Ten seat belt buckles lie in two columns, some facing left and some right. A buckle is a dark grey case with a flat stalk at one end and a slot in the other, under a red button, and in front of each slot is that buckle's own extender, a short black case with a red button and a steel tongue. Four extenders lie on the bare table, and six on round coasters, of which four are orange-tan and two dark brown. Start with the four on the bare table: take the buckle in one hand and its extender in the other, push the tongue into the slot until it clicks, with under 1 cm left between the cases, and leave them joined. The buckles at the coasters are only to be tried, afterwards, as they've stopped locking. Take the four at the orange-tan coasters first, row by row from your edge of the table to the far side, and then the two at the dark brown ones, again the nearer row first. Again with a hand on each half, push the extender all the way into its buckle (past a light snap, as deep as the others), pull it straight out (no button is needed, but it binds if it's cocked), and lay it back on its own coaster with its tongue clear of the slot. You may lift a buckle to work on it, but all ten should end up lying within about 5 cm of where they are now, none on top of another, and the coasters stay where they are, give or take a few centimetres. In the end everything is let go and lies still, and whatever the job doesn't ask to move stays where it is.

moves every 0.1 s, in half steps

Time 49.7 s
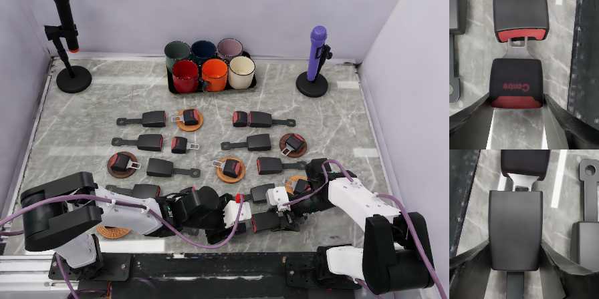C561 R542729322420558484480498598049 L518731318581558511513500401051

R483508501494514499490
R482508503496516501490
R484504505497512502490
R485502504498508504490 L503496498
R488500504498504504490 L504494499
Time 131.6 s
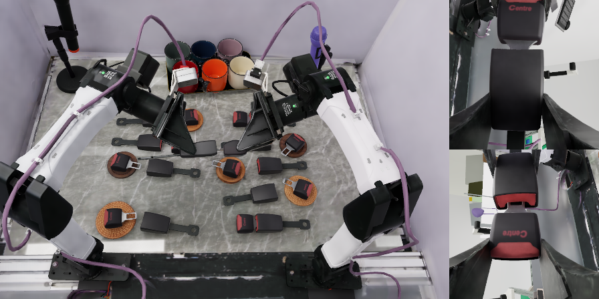C561 R514653337406519470506592539051 L493655334591519463502410457049

R501488479 L498490478494506492490
R501488482 L499490483495506491490
R499488483 L499490483495506491490
R501488484 L499490483495506491490
R501488484 L498490484495506491490
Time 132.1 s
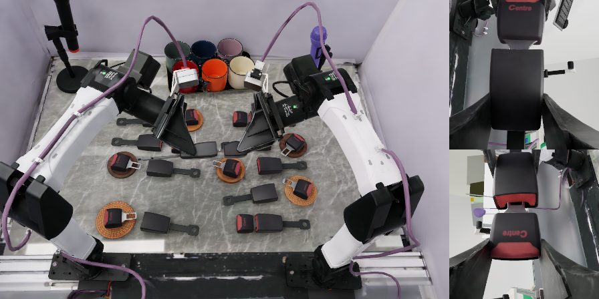C561 R514652336406519470507592538051 L494654333591518462501409458049

R499490486 L499492486497504492490
R500494490 L497494490498504494490
R499498496 L498498494
hold
R501502504 L499504506
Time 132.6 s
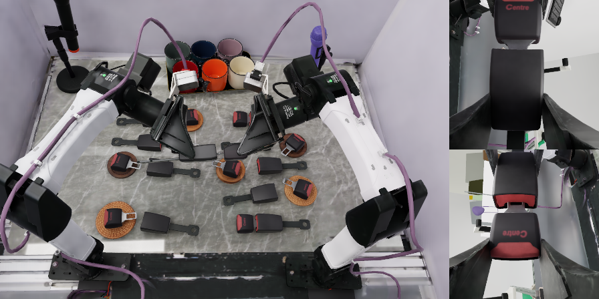C561 R514651334407519469506592539051 L493653331590515459496409459049

R501502504 L499504506
R501502504 L501502504
R501502504 L501502504
R501502504 L501502504
R501502504 L501502504
R501502504 L501502504
R501502504 L500502503
R498504504 L502504503
R495504504500498500490 L505504504
